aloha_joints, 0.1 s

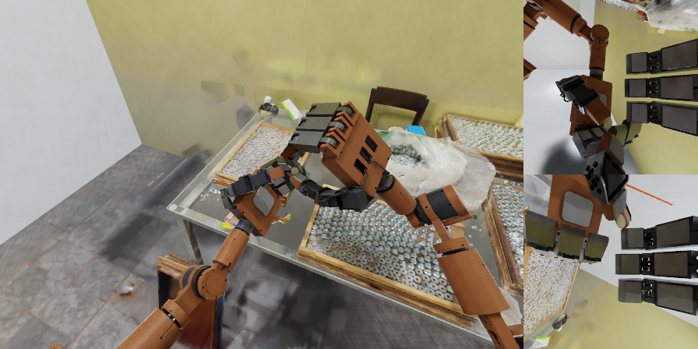R joints 130 -74 -108 -76 -25 -61 58, 517 -74 281, 47 51 -72, -77 -17 -62, 20, tips -136 -55 128, -124 -86 122, -95 -107 119, -74 -132 107. L joints -98 -100 -58 73 -36 14 93, 527 -64 256, -45 -56 70, 42 -82 -39, 35, tips -132 62 127, -132 104 125, -107 130 124, -81 152 113. Torso joints 470. Base. Camera 85 2 649, 74 0 -67, -1 -100 0
[-1.714, -1.751, -1.005, 1.275, -0.633, 0.236, 1.629, 0.29, -0.132, 0.062, 0.127, -0.132, 0.104, 0.125, -0.107, 0.130, 0.124, -0.081, 0.152, 0.113, 2.270, -1.285, -1.878, -1.323, -0.444, -1.062, 1.009, 0.17, -0.136, -0.055, 0.128, -0.124, -0.086, 0.122, -0.095, -0.107, 0.119, -0.074, -0.132, 0.107, 0.470, 0.000, 0.000, 0.000]

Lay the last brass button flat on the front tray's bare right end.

[-1.714, -1.751, -1.005, 1.275, -0.633, 0.236, 1.629, 0.28, -0.133, 0.063, 0.126, -0.131, 0.104, 0.125, -0.108, 0.130, 0.124, -0.081, 0.152, 0.113, 2.267, -1.273, -1.873, -1.339, -0.441, -1.056, 1.020, 0.16, -0.136, -0.055, 0.129, -0.124, -0.086, 0.123, -0.095, -0.107, 0.119, -0.074, -0.132, 0.107, 0.470, 0.000, 0.000, 0.000]
